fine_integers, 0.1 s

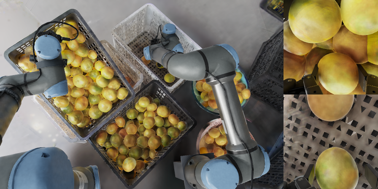R 721 -272 60, -20 4 -98, 87 -45 -20, 81. L 531 330 493, 28 33 -90, -2 -94 -35, 58. Camera 93 5 1332, 30 -9 -95, -10 -99 6
72149,-27230,6015,-25548,-15616,2241,8079,53121,33039,49334,-27622,1016,-3917,5815

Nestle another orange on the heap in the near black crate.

72142,-27208,6013,-25556,-15613,2230,8138,53124,33038,49342,-27614,1011,-3947,1789
